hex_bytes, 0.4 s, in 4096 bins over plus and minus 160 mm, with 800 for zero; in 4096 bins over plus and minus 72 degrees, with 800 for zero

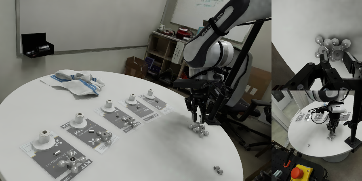R 365 359 652, 24 91 -33, -53 41 74, 34. Camera 403, 11 41 91, 97 -25 0

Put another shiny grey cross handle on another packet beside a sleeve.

8028058038008008009C2
